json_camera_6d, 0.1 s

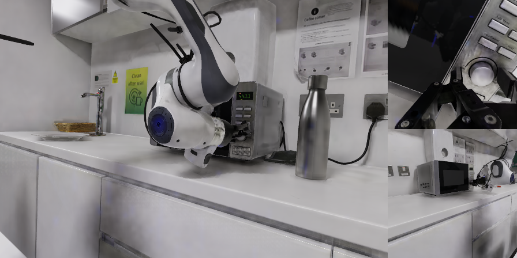R 140 21 713, 60 8 80, 76 -36 -54, 52. Camera 131, 5 -100 -4
{"arm": {"position": [0.140, 0.021, 0.713], "rotation": [-0.244, -0.928, 0.282, 0.763, -0.364, -0.535], "gripper": 0.052}}

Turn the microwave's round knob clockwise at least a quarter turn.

{"arm": {"position": [0.139, 0.020, 0.711], "rotation": [-0.244, -0.928, 0.282, 0.761, -0.363, -0.537], "gripper": 0.052}}
